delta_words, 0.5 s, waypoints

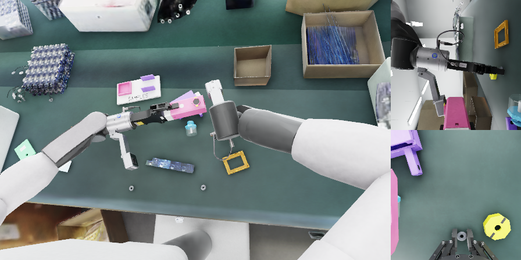R -29 725 240, -3 98 17, 98 0 20, 15. L -173 608 290, 99 -1 16, 1 100 1, 40. Camera 737, -17 92 34, 98 18 0

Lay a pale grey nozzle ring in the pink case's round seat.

R left 4 up 34 away 2 ccw 3 close 15 L right 0 close 12
